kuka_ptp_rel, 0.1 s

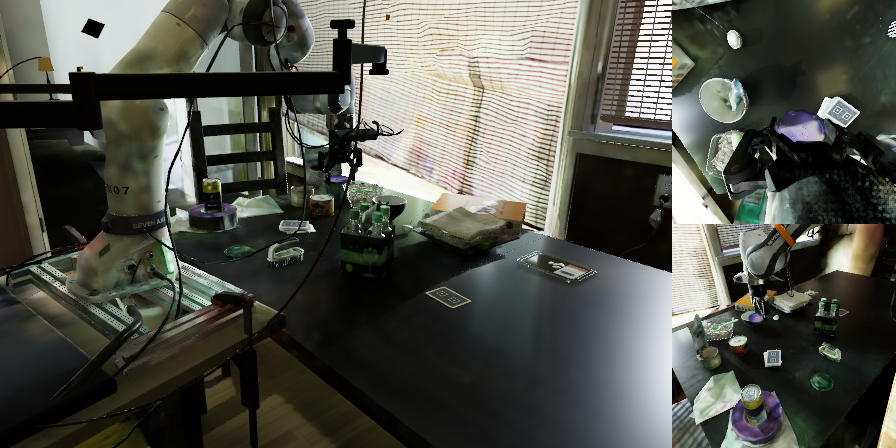R joints -12 42 18 -93 -16 133 -55, 694 34 146, 1 0 -100, -93 37 -1, 84. Camera -488 -931 545, 73 60 -33, 64 -77 1

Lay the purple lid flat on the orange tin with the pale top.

PTP_REL {A1 1.33, A2 1.04, A3 -0.13, A4 1.87, A5 0.06, A6 -0.85, A7 1.37}
GRIP(44.1)
